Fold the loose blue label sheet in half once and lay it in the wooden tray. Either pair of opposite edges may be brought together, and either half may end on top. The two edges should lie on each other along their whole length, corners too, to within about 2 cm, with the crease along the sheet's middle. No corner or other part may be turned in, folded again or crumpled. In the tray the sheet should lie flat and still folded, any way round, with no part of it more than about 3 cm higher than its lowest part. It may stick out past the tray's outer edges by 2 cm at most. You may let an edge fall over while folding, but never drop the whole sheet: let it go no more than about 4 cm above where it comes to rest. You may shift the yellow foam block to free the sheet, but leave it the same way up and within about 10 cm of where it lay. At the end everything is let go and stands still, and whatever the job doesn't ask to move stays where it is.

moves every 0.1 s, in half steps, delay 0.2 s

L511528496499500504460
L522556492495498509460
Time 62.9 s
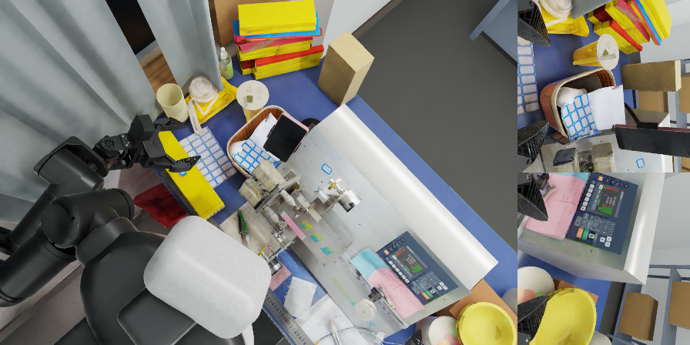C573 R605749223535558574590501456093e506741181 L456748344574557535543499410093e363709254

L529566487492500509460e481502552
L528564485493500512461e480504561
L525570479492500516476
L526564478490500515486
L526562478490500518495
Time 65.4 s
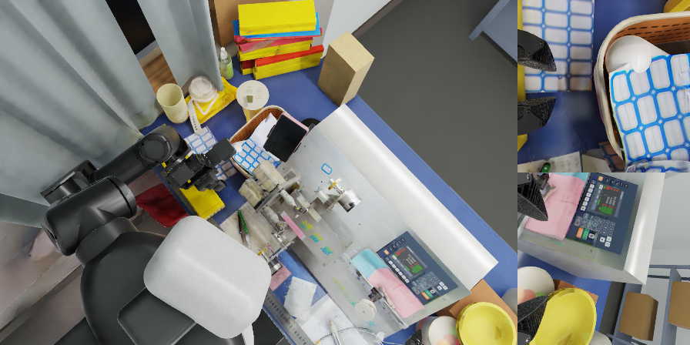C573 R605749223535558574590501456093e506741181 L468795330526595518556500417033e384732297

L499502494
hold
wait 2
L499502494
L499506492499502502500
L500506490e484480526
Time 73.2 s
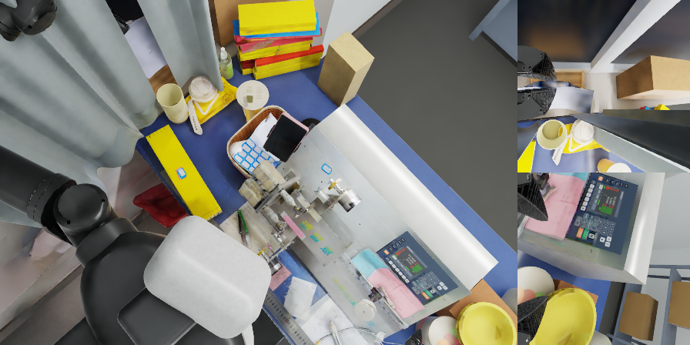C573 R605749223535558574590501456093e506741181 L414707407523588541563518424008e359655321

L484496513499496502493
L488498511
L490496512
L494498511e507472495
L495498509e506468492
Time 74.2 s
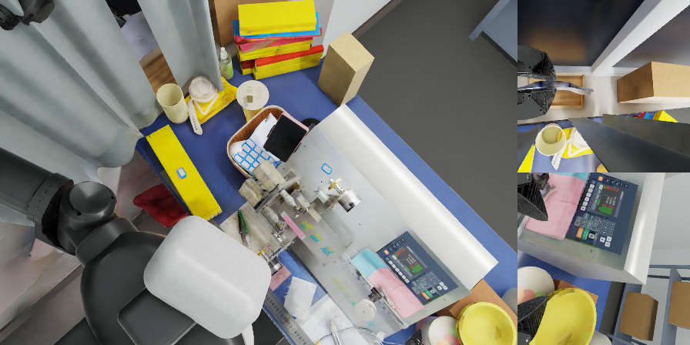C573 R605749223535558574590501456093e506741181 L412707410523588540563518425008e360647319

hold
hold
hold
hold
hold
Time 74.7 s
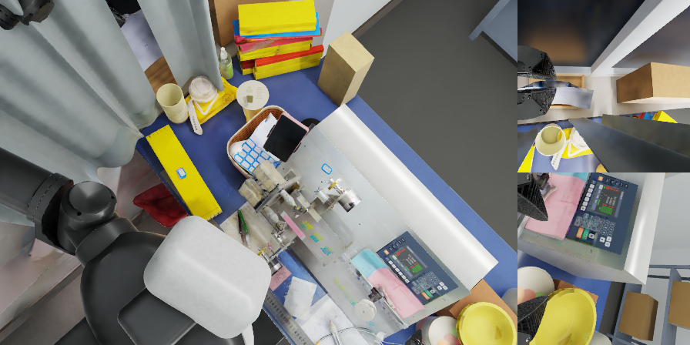C573 R605749223535558574590501456093e506741181 L412707410524588541563518425008e360646319

hold
hold
hold
hold
hold
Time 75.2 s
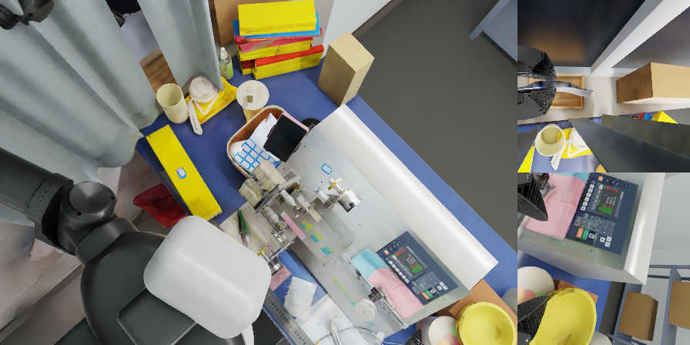C573 R605749223535558574590501456093e506741181 L412707410524588541564518425008e360646319

hold
hold
hold
hold
hold
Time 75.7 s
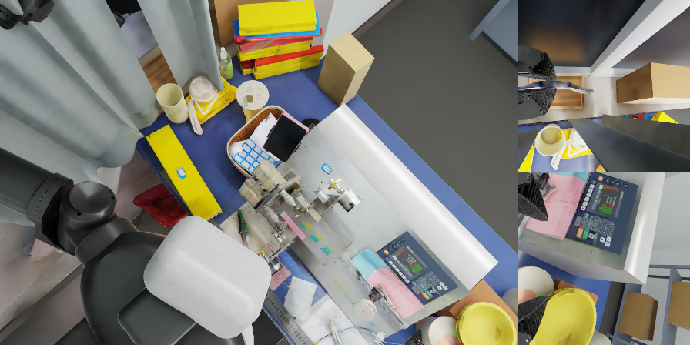C573 R605749223535558574590501456093e506741181 L412707410524588541564518425008e360646319

hold
hold
hold
hold
hold
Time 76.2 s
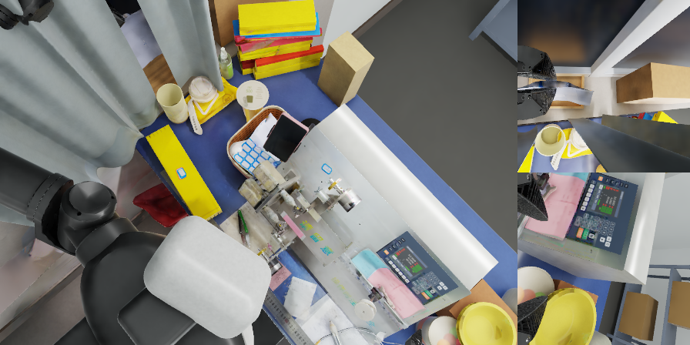C573 R605749223535558574590501456093e506741181 L412707410524588541564518425008e360646319

hold
hold
hold
hold
hold
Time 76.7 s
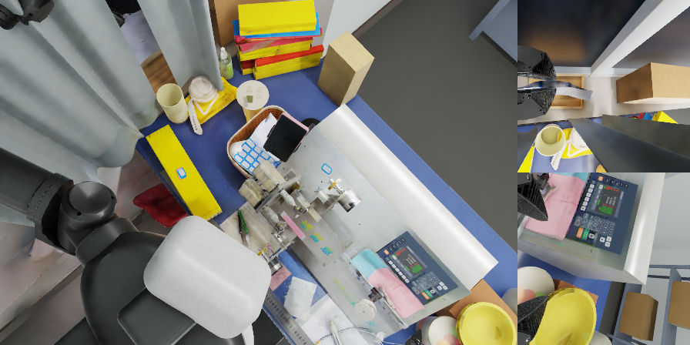C573 R605749223535558574590501456093e506741181 L412707410524588541564518425008e360646319

hold
hold
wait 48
L506528508496496505493
L510558516492494509493
L518554510491498505493
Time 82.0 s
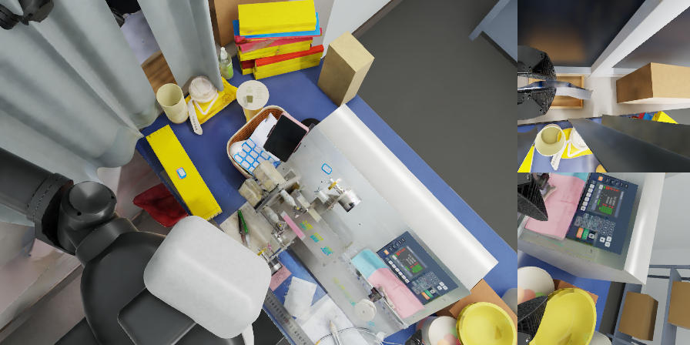C573 R605749223535558574590501456093e506741181 L412709412520589541565519426008e362648322

L515554507492498506493
L511562512494494508493e526506532
L518568507492496506493e526506532
L509568505494498508493
L513572503495498509493
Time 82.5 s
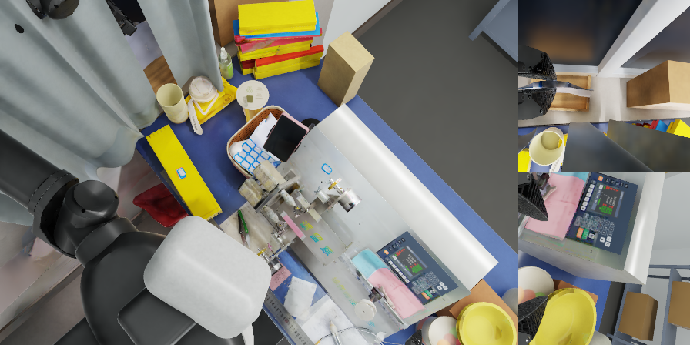C573 R605749223535558574590501456093e506741181 L414723414514592536566519427008e366651329

L515574497494498508493
L515572492493500505493
L512570492495500506493
L508558494
L508546494
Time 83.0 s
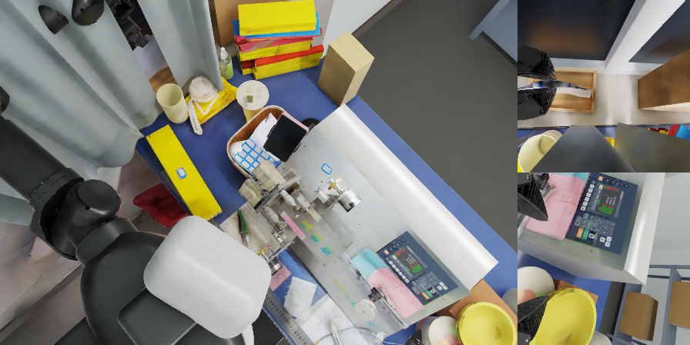C573 R605749223535558574590501456093e506741181 L417740415507594534566521428008e371657335

L500532497502500501493
L497528497502500504493
L491524505503500505493
L487522515
L478526526503500505493
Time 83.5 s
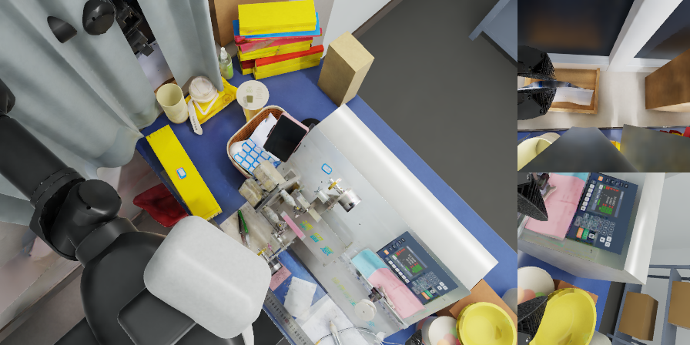C573 R605749223535558574590501456093e506741181 L416747416505593536566524428008e372659336

L472526534505500507493
L473538532503500505493
L470548533503500505493
L470560533503500505493
L469564531503500505493
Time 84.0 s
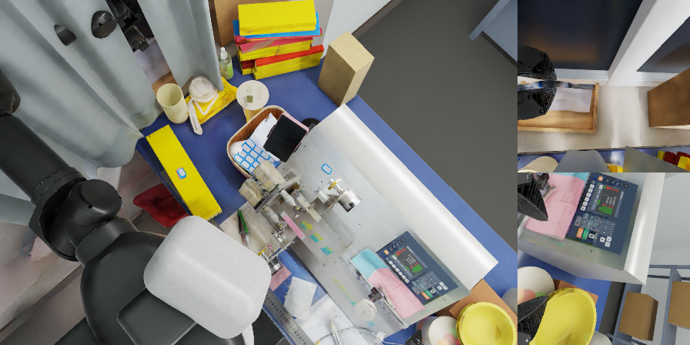C573 R605749223535558574590501456093e506741181 L409753425501592540564530430008e373662338

L480548517
L480546517
L479552529502500501493
L475558524
L484556513
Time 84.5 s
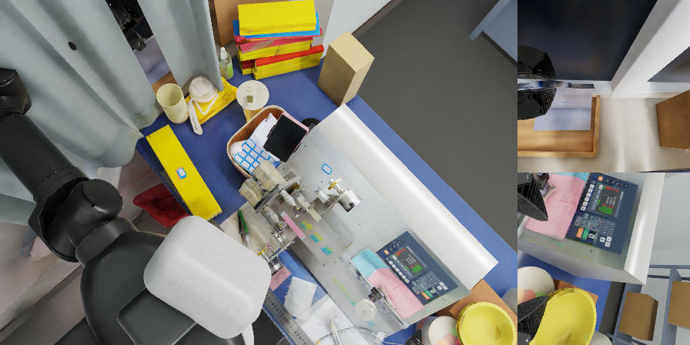C573 R605749223535558574590501456093e506741181 L402766434498590543563534431008e376668340

L501540496497500497493
L514528477
L527522465492500494493
L533522457491502490493
L536530454490502487493
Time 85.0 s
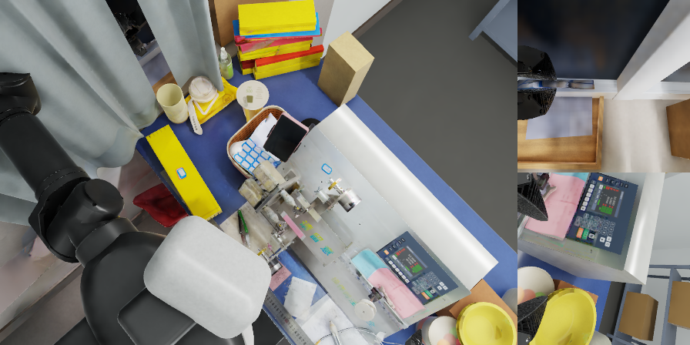C573 R605749223535558574590501456093e506741181 L404774431501591541565531430008e377671341

L535540448492500488493
L530546452492498491493
L523542459492500494493
L520534470494500495493
L516526477
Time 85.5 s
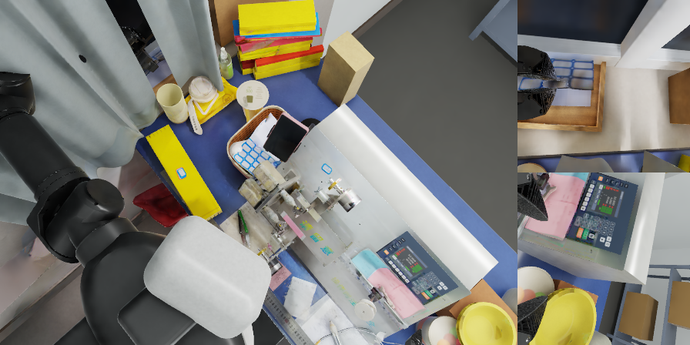C573 R605749223535558574590501456093e506741181 L412782421510593535568519429008e377671341

L514522480
L514522483497500497493
L515524482495500496493
L511520483
L507516488496500499493
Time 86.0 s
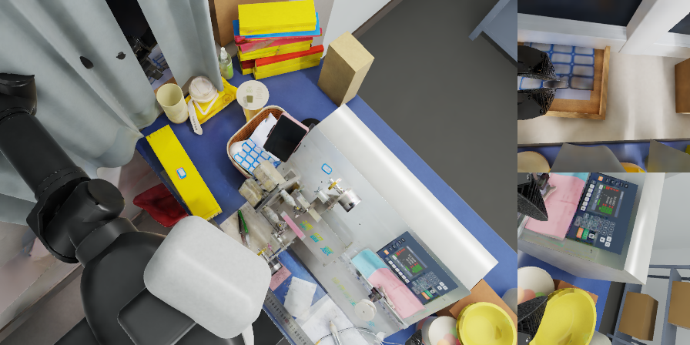C573 R605749223535558574590501456093e506741181 L415786418512594533568516429008e377672341

L509514489
L508512491
L506510492
L508512491498502499493
L509512489
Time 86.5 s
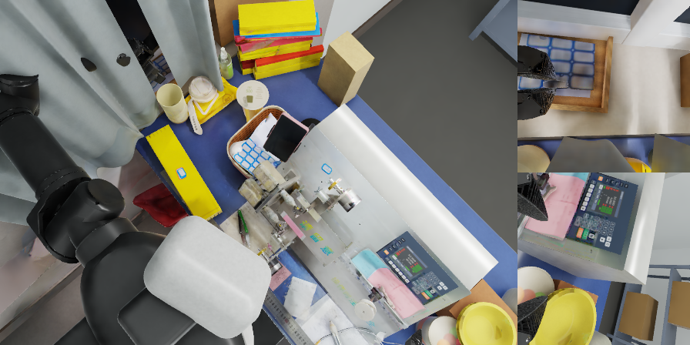C573 R605749223535558574590501456093e506741181 L416789416512594532568515429008e377673341

L506508492
L505506494
L504506495
L505506494
L504504495
L503502497
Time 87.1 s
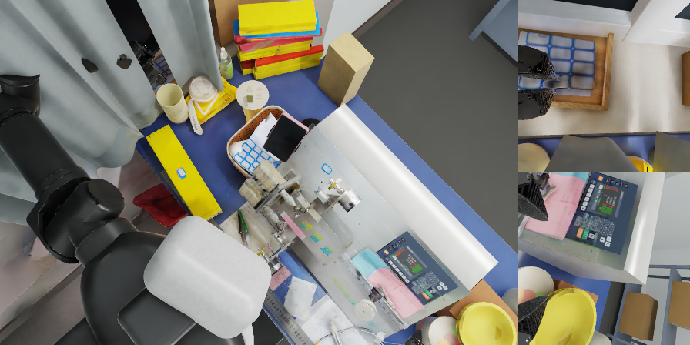C573 R605749223535558574590501456093e506741181 L416790415513594531568514428008e378674341

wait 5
L500500500498500499516
L500500500498500499516
L499500502500498500513
L499500502502498501505
hold
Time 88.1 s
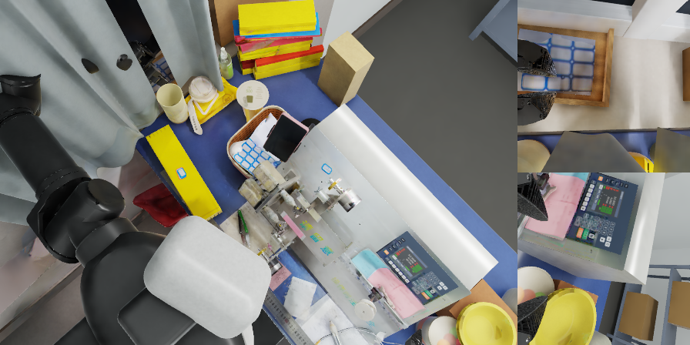C573 R605749223535558574590501456093e506741181 L417790415513594530568514428021e378674341

hold
hold
hold
hold
hold
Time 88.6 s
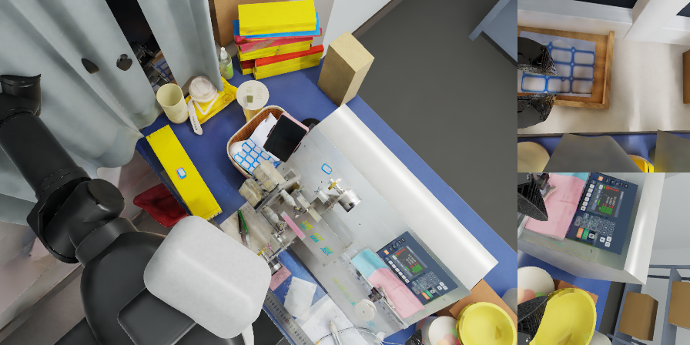C573 R605749223535558574590501456093e506741181 L417790414513594530568514428022e377672341

L499480502500502500500
L496460502502504501500
L494432508504506501500
L494418508506506502500
L496402502506506502500
L500394497507508501500
L509392486508508499500
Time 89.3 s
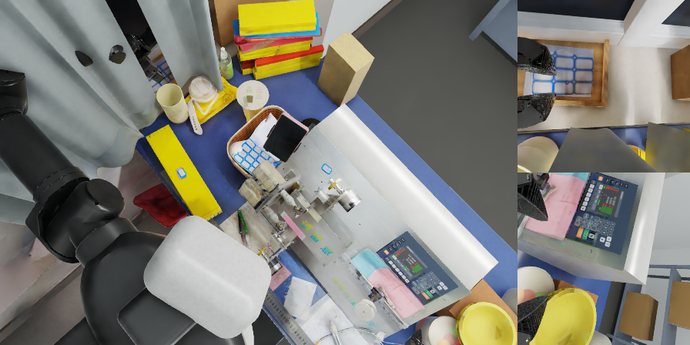C573 R605749223535558574590501456093e506741181 L416773414513594532564516425022e373663337

L517396473508506499500
L527406455508504499500
L530416442510504498500e467458452
L528440435508504499500e469470456
L522460435506502499500
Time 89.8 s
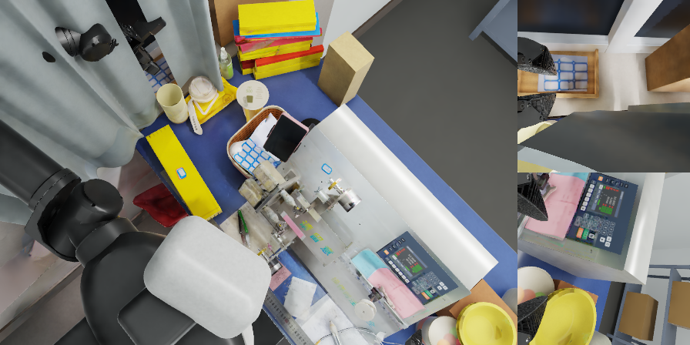C573 R605749223535558574590501456093e506741181 L422751403516591538561521424022e367650329

L518472437504502501500
L512458435506500499500
L513444428507500498500
L507436438507502501500
L504438449
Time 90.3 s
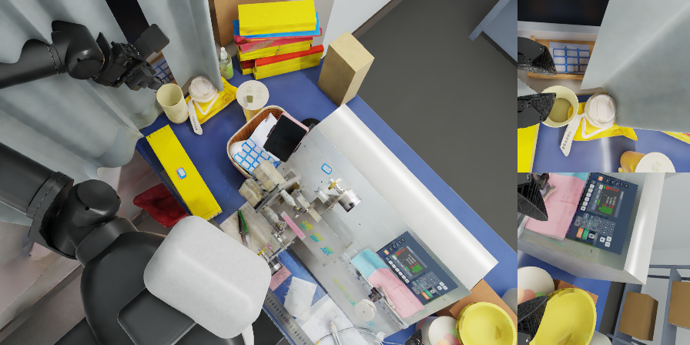C573 R605749223535558574590501456093e506741181 L426742387516590541561523424022e362643320

L501460477
L500484497
L497496503
hold
hold
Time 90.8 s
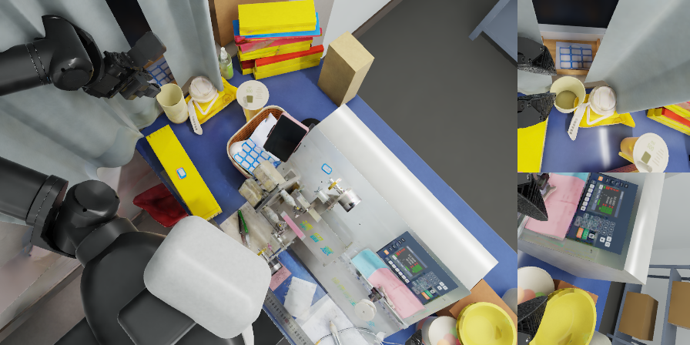C573 R605749223535558574590501456093e506741181 L427734381516589542560525424022e360639313

hold
hold
hold
hold
hold
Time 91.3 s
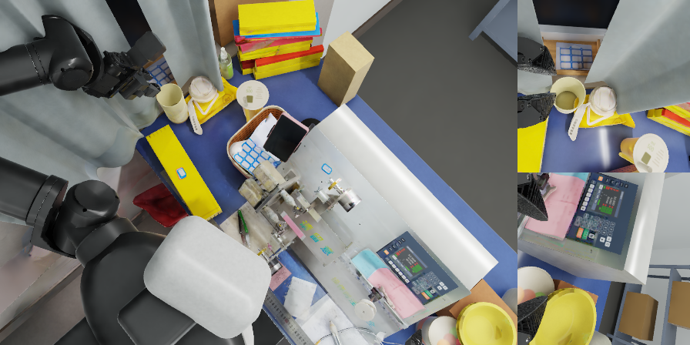C573 R605749223535558574590501456093e506741181 L427734381516589542560525424022e360639313

hold
hold
hold
hold
hold
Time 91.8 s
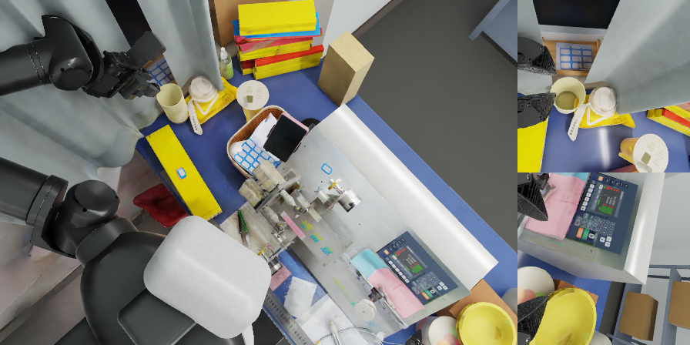C573 R605749223535558574590501456093e506741181 L427734381516589542560525424022e359639313

done
